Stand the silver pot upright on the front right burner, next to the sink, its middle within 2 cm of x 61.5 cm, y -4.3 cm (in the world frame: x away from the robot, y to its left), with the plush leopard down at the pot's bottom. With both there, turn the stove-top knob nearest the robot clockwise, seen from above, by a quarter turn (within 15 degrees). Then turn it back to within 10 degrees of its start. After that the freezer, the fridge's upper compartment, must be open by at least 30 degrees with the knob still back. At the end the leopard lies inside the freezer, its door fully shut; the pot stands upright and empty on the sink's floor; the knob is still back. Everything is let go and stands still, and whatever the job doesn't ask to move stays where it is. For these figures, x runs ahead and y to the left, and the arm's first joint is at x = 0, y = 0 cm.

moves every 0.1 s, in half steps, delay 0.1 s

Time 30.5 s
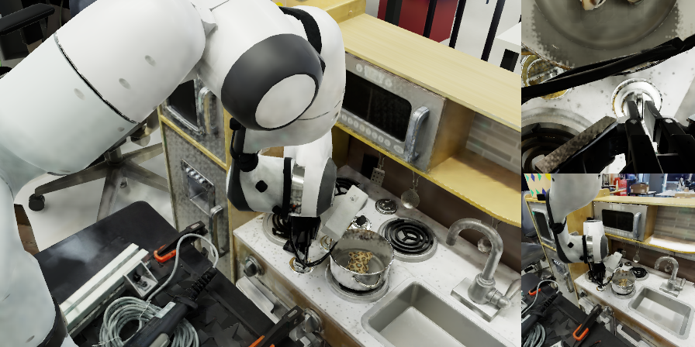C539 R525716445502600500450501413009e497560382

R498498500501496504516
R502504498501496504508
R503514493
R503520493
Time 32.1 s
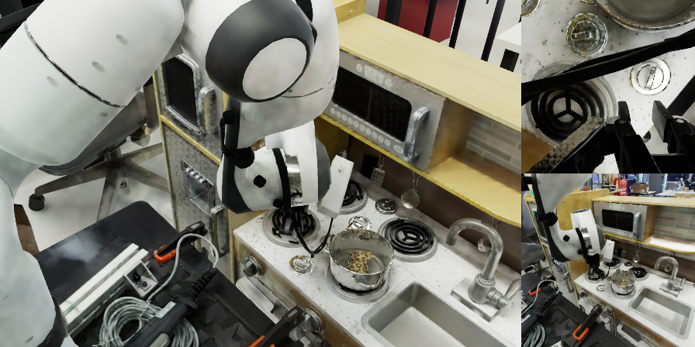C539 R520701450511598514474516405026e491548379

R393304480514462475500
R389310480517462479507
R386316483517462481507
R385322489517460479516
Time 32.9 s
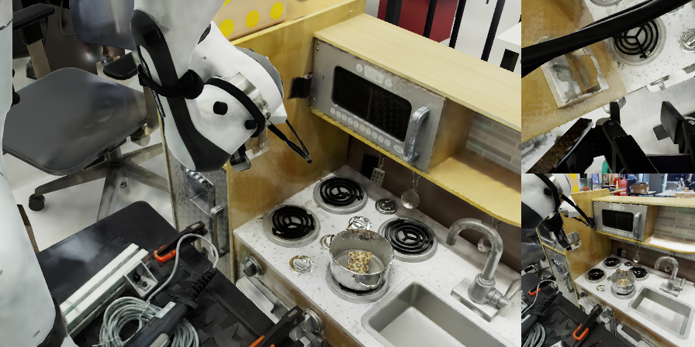C539 R492654456519590539529533410041e458515371

R381352538509428446500
R397382548506428438500
R416410555503430435500
R455454556503450445500
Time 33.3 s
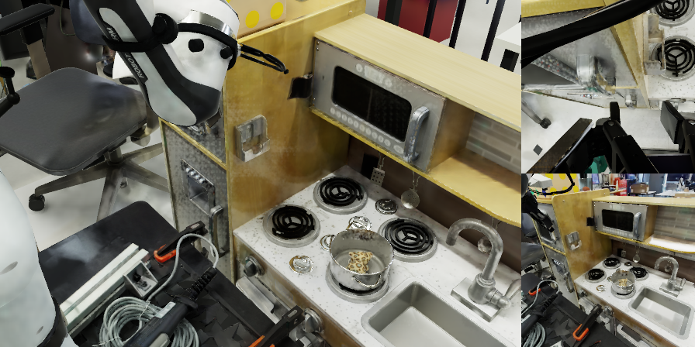C539 R476636464524583551570522432041e441509365

R484490560503468457500
R504522548501484471500
R513542540501494482500
R514552536500498490494
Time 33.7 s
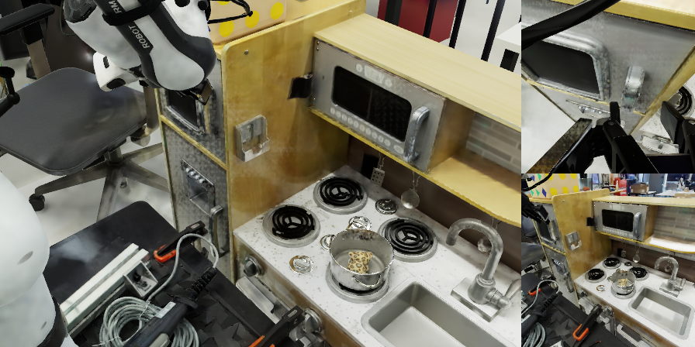C539 R473632473533575557585503448041e438508365

R512554534501500494494
R504538526
R499524516
R493510509503504504500
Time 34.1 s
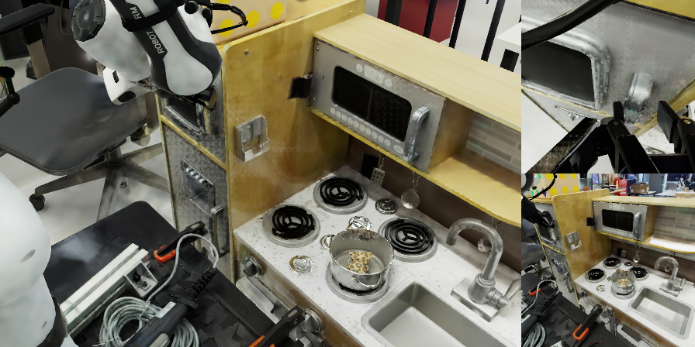C539 R476639477536574557586497449035e442510371

R492502503503504504500
R492498499503504504500
R492500499503504504500
R493500497
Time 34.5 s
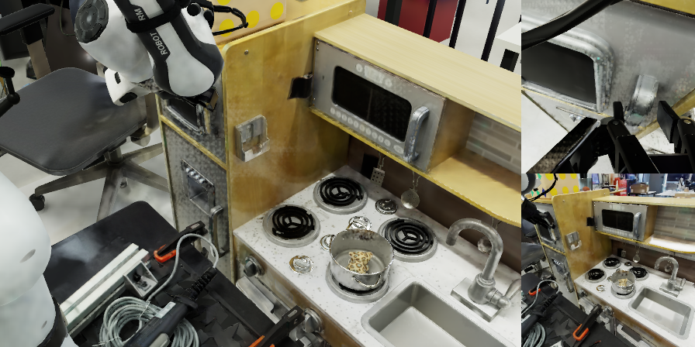C539 R475640478535574557586498449035e444511372

R497500496
R501500496
R503500493
R503500493
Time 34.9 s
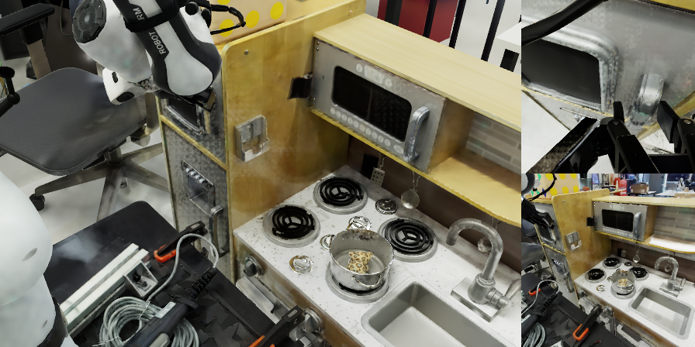C539 R474640478535574558586500448035e443511373

R503500495
R501498496
R499498496
R497498496
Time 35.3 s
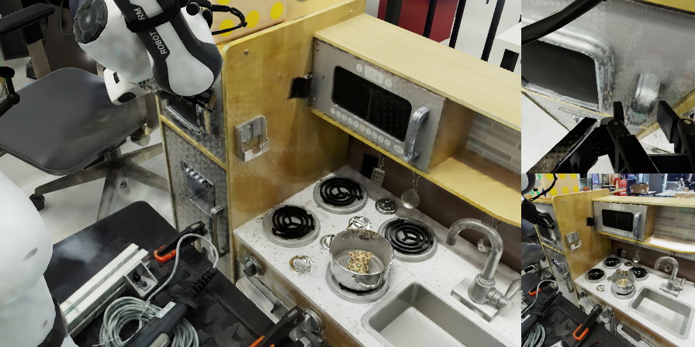C539 R475640478535574557585500448035e443511373

R497498496
R499498496
R499498496
hold
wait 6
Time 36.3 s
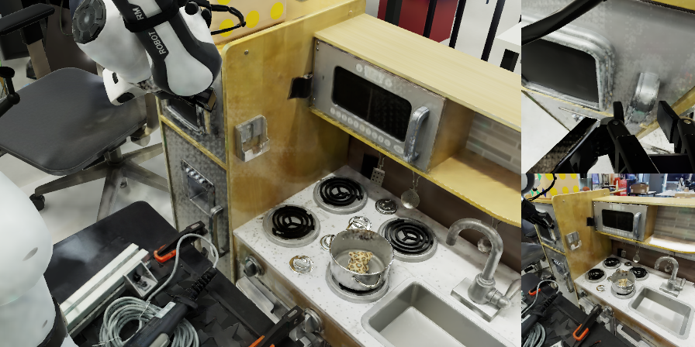C539 R475640477535574558586499448035e443511372

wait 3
R500502500500500500490
R500500500500500500490
R500500500500500500487
R500500500500500500494
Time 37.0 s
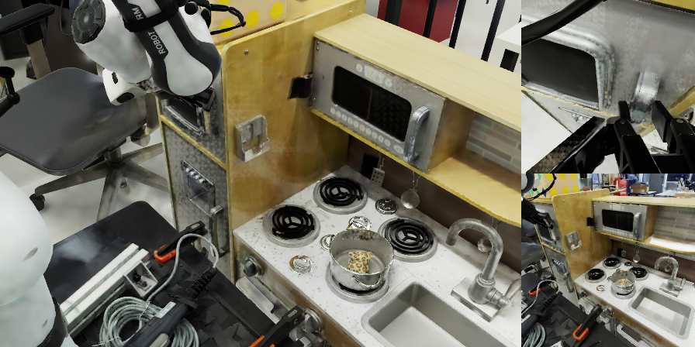C539 R475640477536574558586499448025e443511372

R500500500500500500492
R500500498500500500494
R490500491500506500494
R479500483500510500494
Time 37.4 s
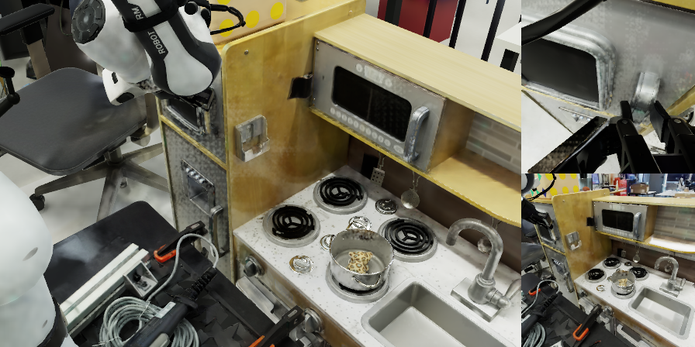C539 R474640477536574558586499448022e442511372

R468500477500516500490
R459500472500518500490
R448500470500522500490
R440500470500524502490
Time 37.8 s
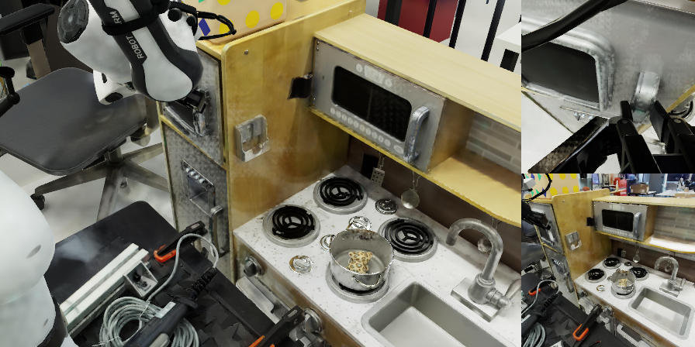C539 R471640475540574555581500441022e440510370

R436500472498524502490
R437502476497520505490
R452502482497512505490
R465502488496504503490
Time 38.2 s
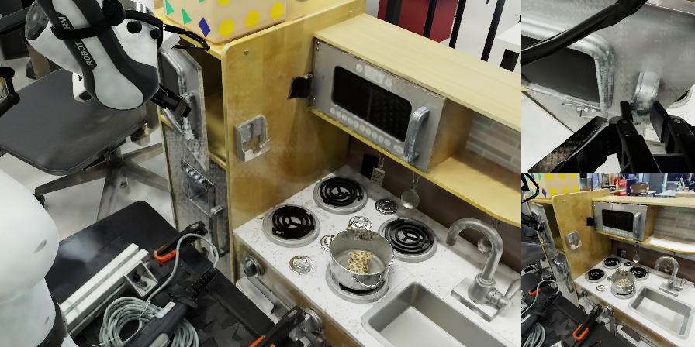C539 R465640472546574549572501431022e435508368

R476502492496498503514
R481502495496496501514
R483502495496496501514
R486500498498496500507
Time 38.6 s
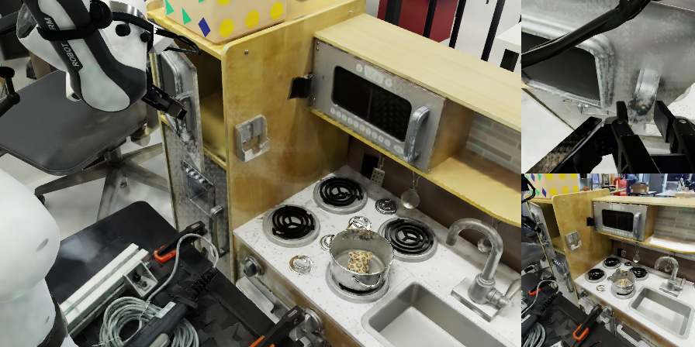C539 R463640471546575548571501430032e434508367

R490496502
R494496503
hold
hold
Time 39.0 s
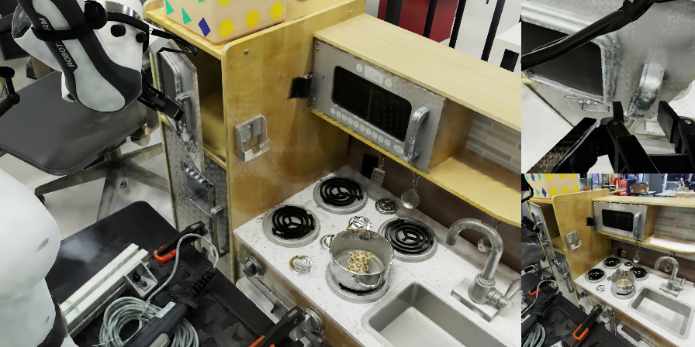C539 R461640471546575548572501431036e433508366

hold
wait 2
R492468491501502518500
R483436481502504534500
R487392484510506535484
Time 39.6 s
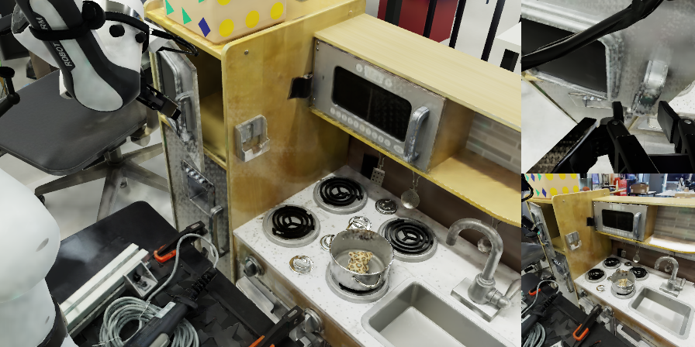C539 R459639471542578548572504430036e432508365

R498360486521506527484
R510354488527512516466
R514360485526516512475
R529388491518522513483
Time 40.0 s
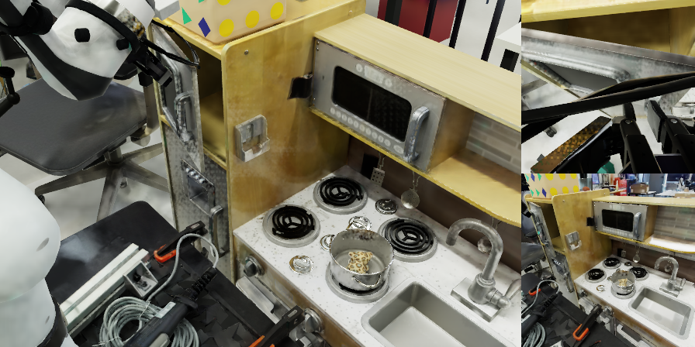C539 R459620472531579553566522429012e425506352

R545414501511524516492
R566460507498518512500
R578496515488512510500
R576536520478500502500
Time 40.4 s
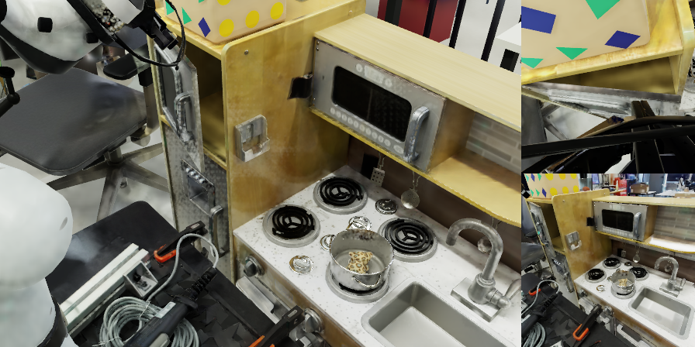C539 R465605473531576557557533425000e424506340

R571562524471488497500
R553586524466474490500
R538598522463464484500
R509590515462460482500
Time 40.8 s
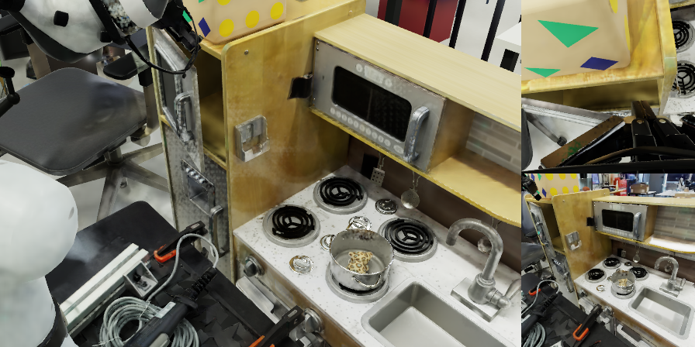C539 R474610473529581551563525426000e430506344

R488578510463460484500
R463554508466468490500
R450534504471478495500
R426522506472486503500
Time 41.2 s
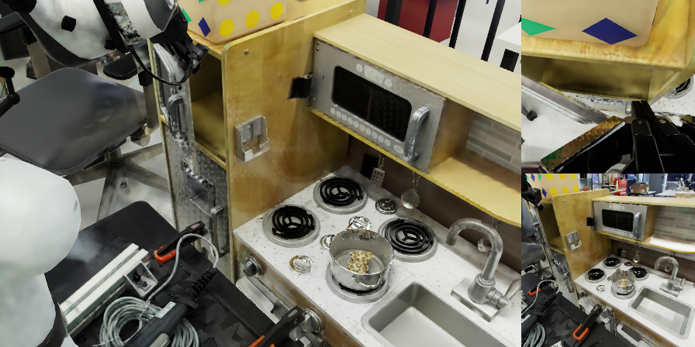C539 R472619474526586545577510437000e433506351

R410516509471492509500
R395512516473500519500
R386508523474508525500
R386506532475514533500
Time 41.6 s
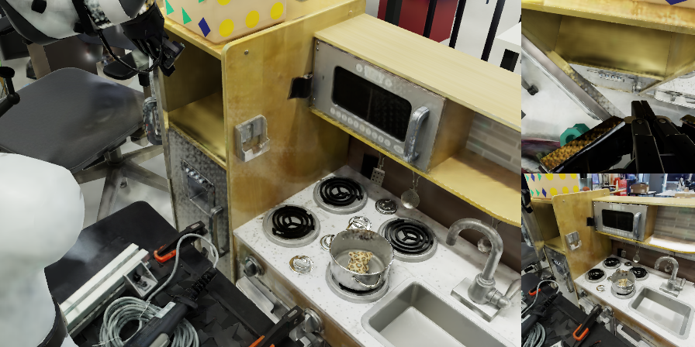C539 R458620475518591536578509438000e432506352

R387510539476518537500
R387514541478520540500
R387518541479522542500
R396520542483520541500
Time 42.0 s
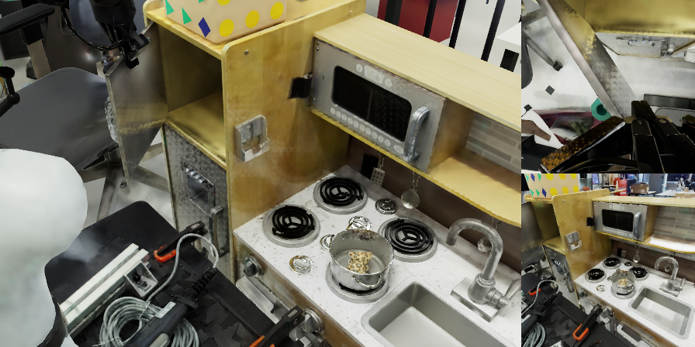C539 R441619478502596529569519430000e431506355

R402520545484518539500
R435518535488510524500
R462518525488504512500
R482516515489500506500
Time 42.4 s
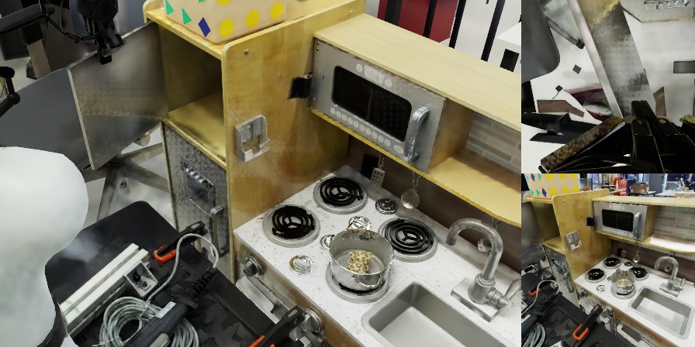C539 R429619483487596526558529424000e430507360

R490516510490500504500
R491514508490498502500
R493514507492498501500
R493512507492498501500
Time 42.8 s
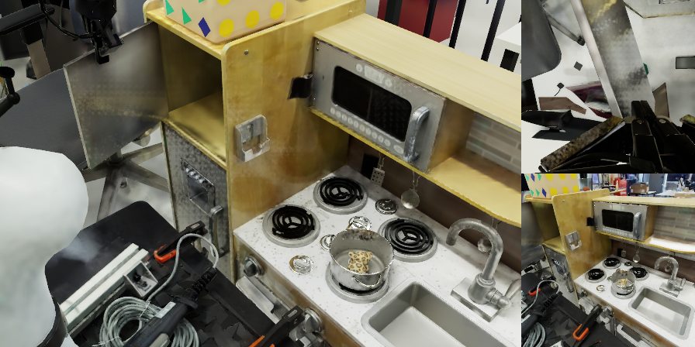C539 R427620484486596525558528423000e430507362

R495510507
R497506505
hold
hold
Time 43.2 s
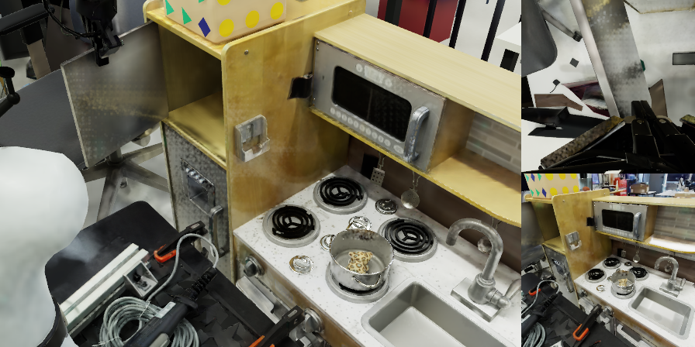C539 R427621485485597522558526423000e430507364

hold
R501496496
R501496496
R501496496
R501496496
R501496496
R501496496
R501496496
R529512481503522491500
R557526466506544485500
R594546444511572480500
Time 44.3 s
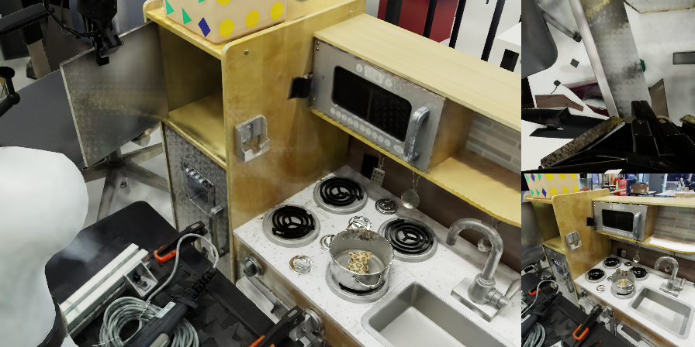C539 R428621485487597522555526421000e430507364

R616560428517588479500
R625566414522598488500
R625566410528604497500
R623564410532606511500
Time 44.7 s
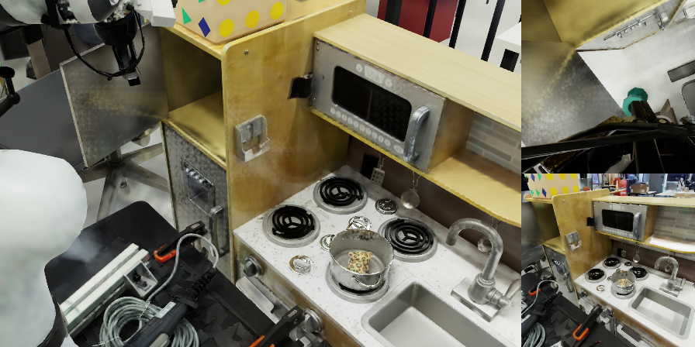C539 R445630477507595529520527406000e431507361

R621562413536608520500
R622560418536606532500
R619560425537606538500
R619566433534604545500
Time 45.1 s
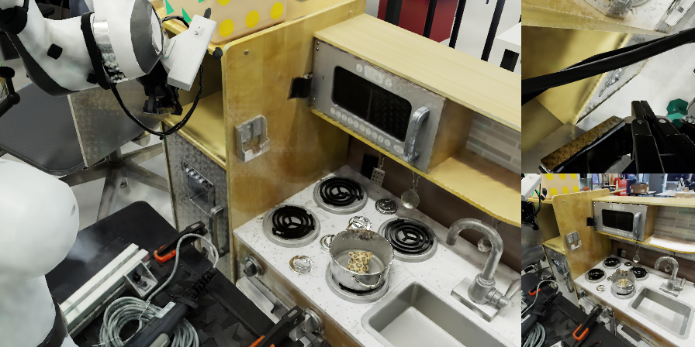C539 R466638465518591537467541415000e435507360

R618572441535600549500
R619582447531596552500
R624588451529594554500
R627594458525588553500
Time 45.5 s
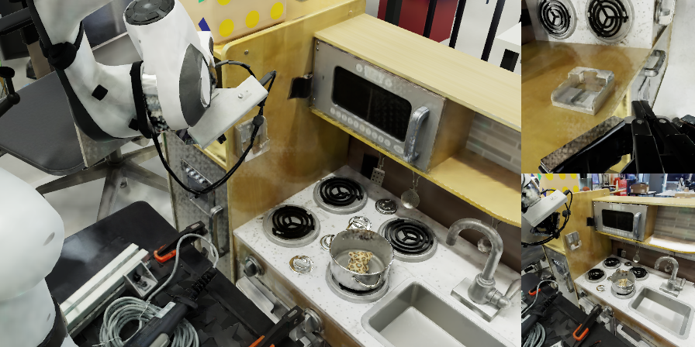C539 R487646453520589541423540451000e443509365

R627598470525582551500
R623602481520574545500
R621604486517568542500
R622606489512560534500
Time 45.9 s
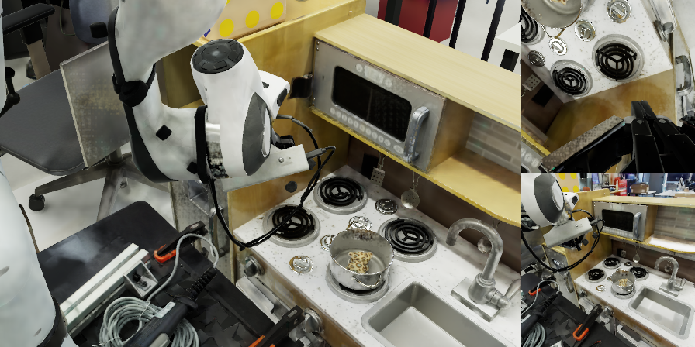C539 R509658443520590539403525492000e461516369

R626608489507554531500
R627610485498546527500
R629610484492542524500
R629604484490538522524
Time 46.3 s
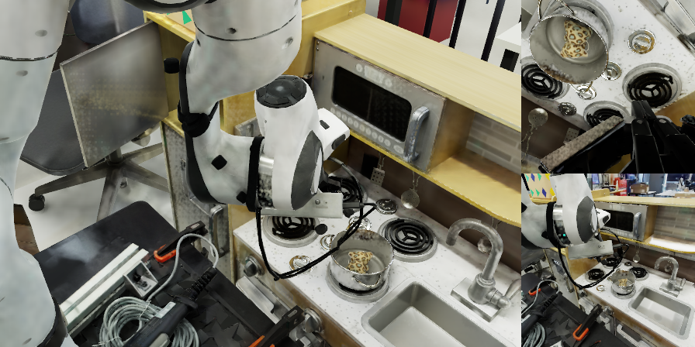C539 R529672436518593532403512519000e479527367

R628602487487534520524
R605586494491528520540
R585574502493522517540
R549552512498512512533
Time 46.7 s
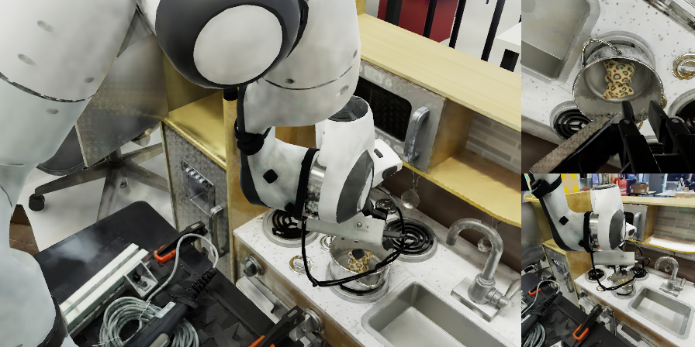C539 R547684429515597520407507535023e491537362

R523534518503506508525
R506520521505502505517
R497512521505500503508
R497508519
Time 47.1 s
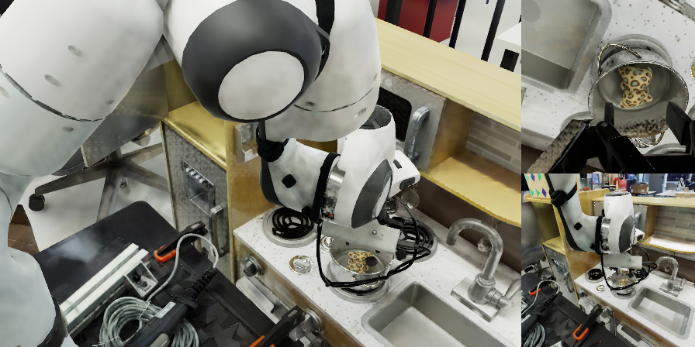C539 R552689429513598518408505539052e495543361

R497506517
R496508513
R499508506
R500506502
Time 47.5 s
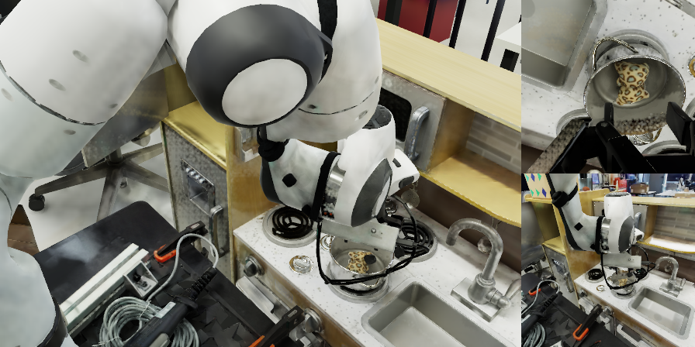C539 R551689431512597519408503539051e496544360

hold
hold
hold
hold
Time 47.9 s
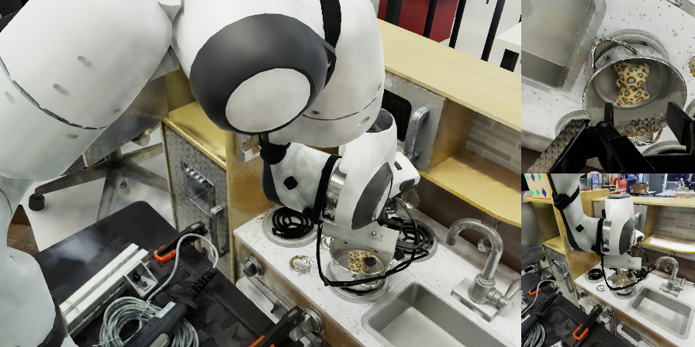C539 R552690431511597520408503539051e497545360

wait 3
R503528506500498502500
R506558513501496504500
R510584521501496506500
R512602524501496506500
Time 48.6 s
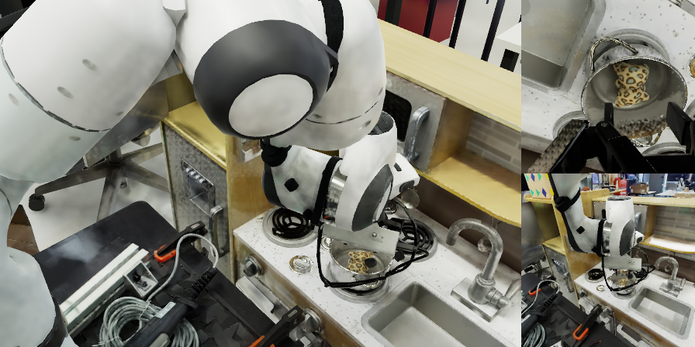C539 R552692432510597520408502538051e498547360

R512598524499496504500
R514590524498494502500
R514574522496494501500
R515560518494492499500
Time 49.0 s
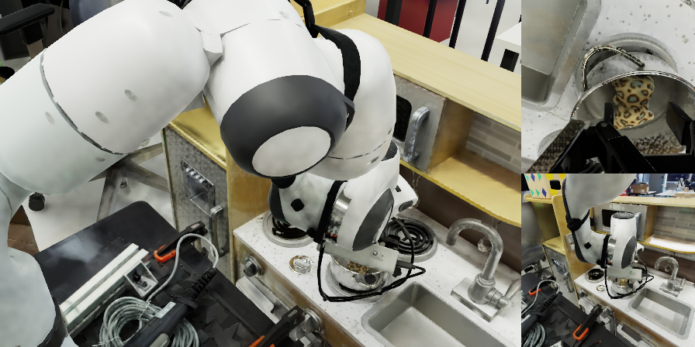C539 R552705434506597521407498536051e503558362

R512542512493494497500
R511526506495496497500
R509514503
R508508501
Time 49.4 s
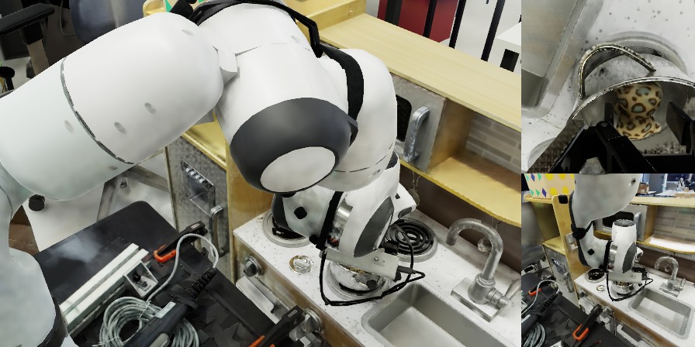C539 R553710436506598521406498534051e504563364

R506506499496500499477
R506506499496500499477
R502506500498500498480
R500504502498500498489
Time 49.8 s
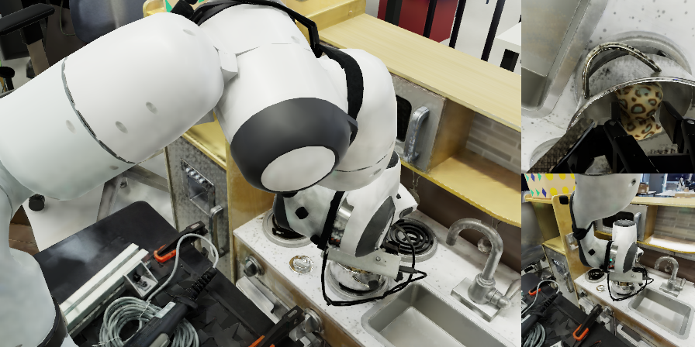C539 R553711436506598520406499533036e504564364

R500504502
hold
hold
hold
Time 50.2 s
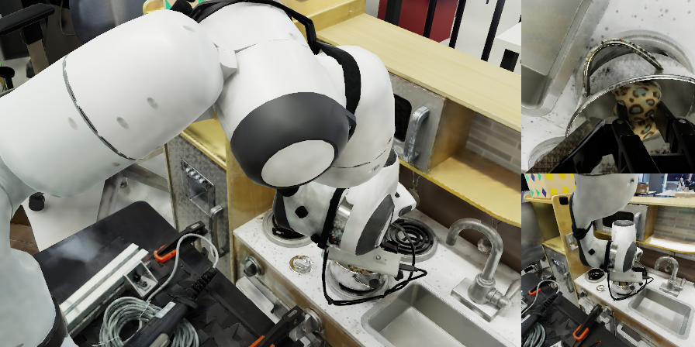C539 R554711436507598519405501532029e504564366

hold
hold
hold
hold
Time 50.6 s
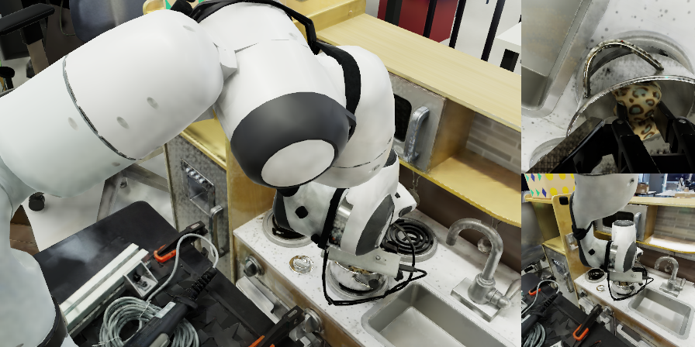C539 R554711436507598519406500533029e504564366

R500474500500502498500
R500448502497502494500
R498416502492504491500
R494388501490502488500
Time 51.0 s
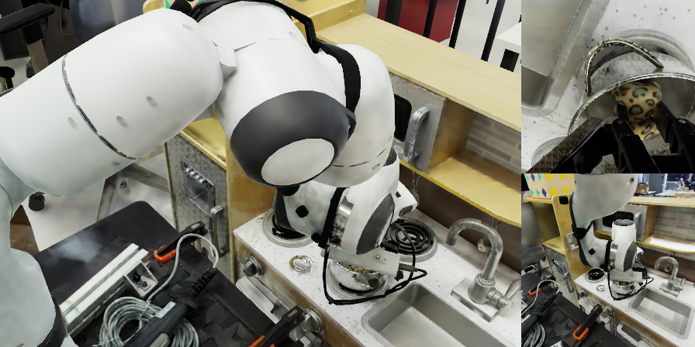C539 R554710436508598519406501534029e503562366

R483374497487502486500
R474372490486502488500
R470404481488500492500
R471436474489500496500
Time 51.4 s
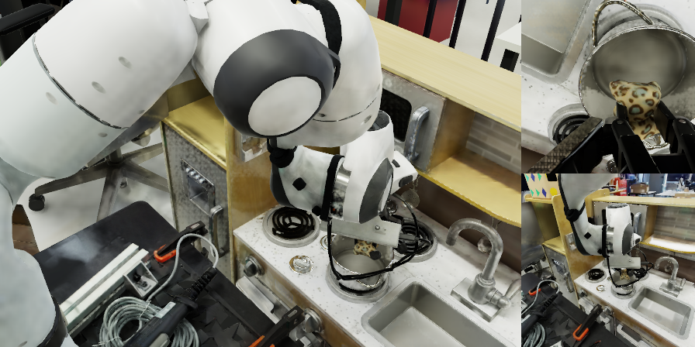C539 R556696440515598516407508536029e498553370

R475464470492500499500
R479482471494500501500
R480486475
R482486479
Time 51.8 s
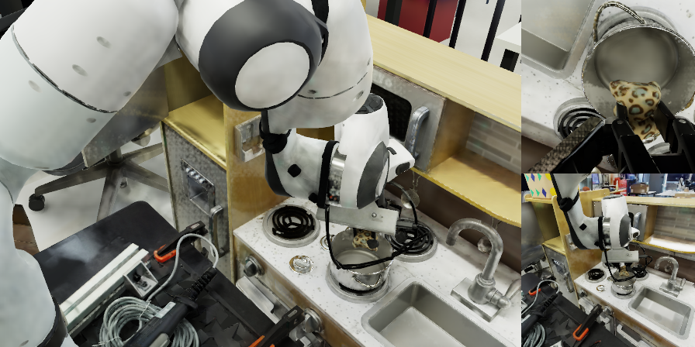C539 R555692439516598514407510536029e495547371

R485484484
R490484490
R495488493
R497494496
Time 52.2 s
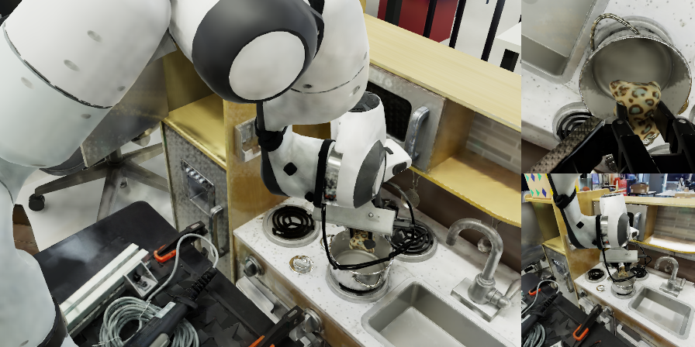C539 R553691437516598513407510535029e494545370

hold
R502504502
R502506502
R503506504
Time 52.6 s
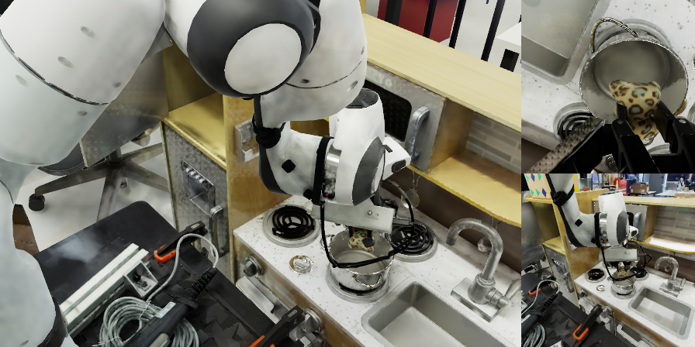C539 R552690436516598512407511535029e493544370

R503506504
R503506504
R503506504
R503506504
R503506504
R503504506
R503504506
R503502508
R505500507
R505500505
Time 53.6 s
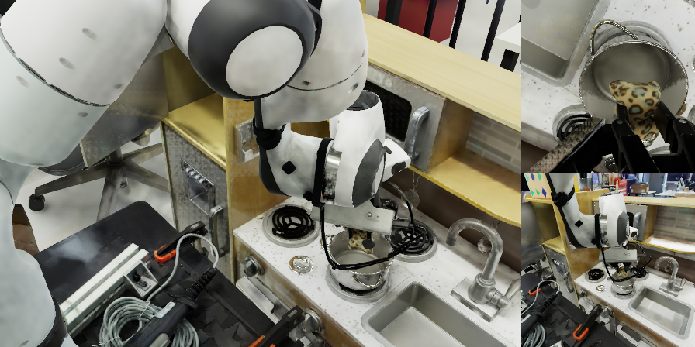C539 R552690436515598512407510535029e493544370

R505500503
hold
hold
hold
